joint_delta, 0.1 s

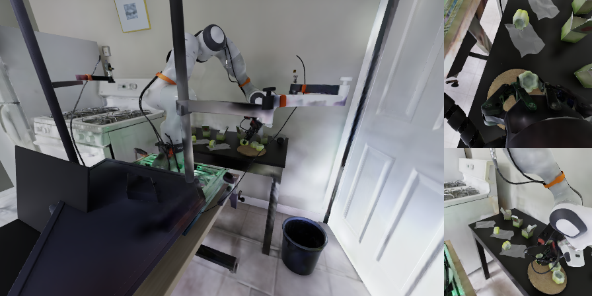R joints -6 33 -31 -116 38 114 14, 432 -221 52, -12 48 -87, 97 25 0, 46. Camera -618 -512 446, 85 37 -38, 40 -92 0

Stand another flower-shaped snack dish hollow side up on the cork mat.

R487542510543505482498460
